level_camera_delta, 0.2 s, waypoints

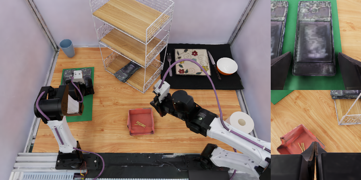R 58 762 380, -70 40 60, 65 0 76, 0. L -328 948 594, -6 35 93, 100 0 7, 86. Camera 971, -2 86 51, 100 2 0

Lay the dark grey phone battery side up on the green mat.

R500500500 L519455509504511499501
